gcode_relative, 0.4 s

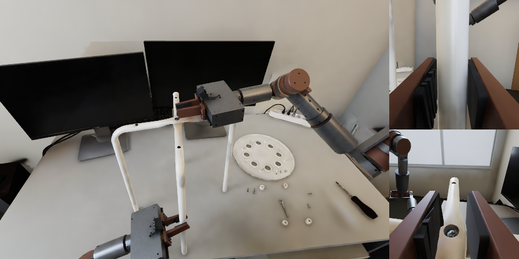R 553 29 472, -24 97 -9, 97 24 0, 17. L 366 23 225, 26 -93 27, -97 -25 7, 19. Base. Head 0 42. Camera 152 -2 761, 75 -1 -67, 0 -100 1

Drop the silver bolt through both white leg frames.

T1 G91 G1 X0.5 Y0.3 Z4.1 A0.0 B0.2 C-0.1 S16.4
T2 G91 G1 X0.0 Y0.0 Z0.0 A0.0 B0.0 C0.0 S0.0
